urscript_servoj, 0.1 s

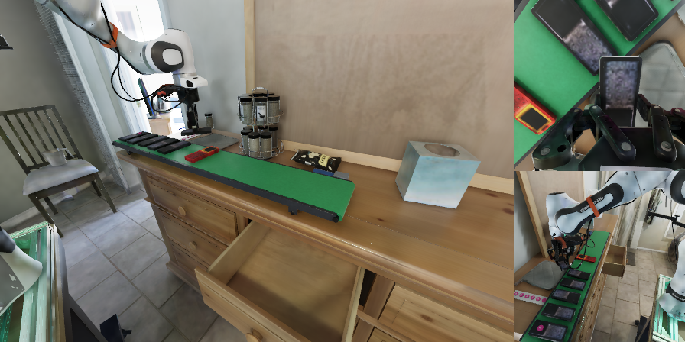R joints 21 20 -5 -103 2 126 48, 623 183 99, 2 2 -100, 53 85 3, 53. Camera 250 -611 335, 59 66 -47, 73 -68 -4
servoj([0.3699, 0.3574, -0.0953, -1.8052, 0.0305, 2.1911, 0.8333])
rq_move(100)

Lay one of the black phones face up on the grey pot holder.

servoj([0.4061, 0.4912, -0.1254, -1.5923, 0.0516, 2.0772, 1.1018])
rq_move(218)
